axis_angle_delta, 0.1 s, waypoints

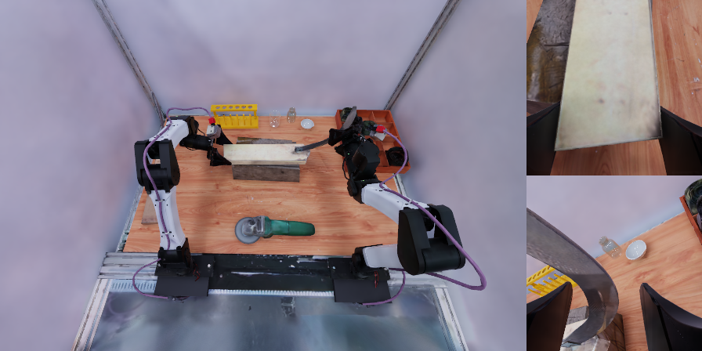R 432 -249 228, 100 -1 -2, -1 -80 -60, 65. L 424 172 116, -1 -96 -29, -100 1 0, 84. Camera -116 13 857, 51 2 -86, 2 -100 -2

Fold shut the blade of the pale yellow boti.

right position: 1.0 2.0 4.0; rotation: -0.97 -0.18 0.17 10.1; gripper: 6.4
left position: 0.0 -0.1 0.1; rotation: 0.93 -0.32 -0.18 0.6; gripper: 4.4
